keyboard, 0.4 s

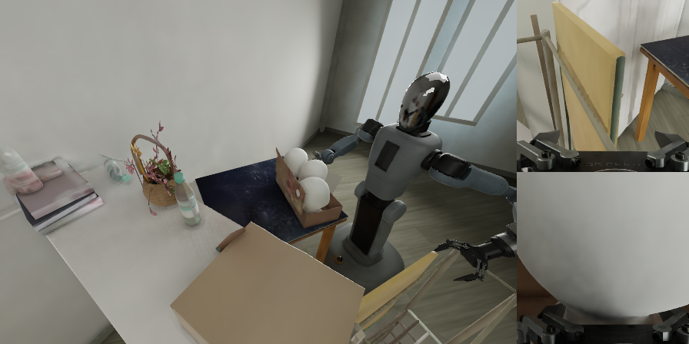R 247 937 1208, -85 48 -22, -25 0 97, 98. L 659 718 405, -83 56 -4, -5 0 100, 103. Camera 1010, 0 59 80, 100 0 0

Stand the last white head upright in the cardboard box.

R> x36
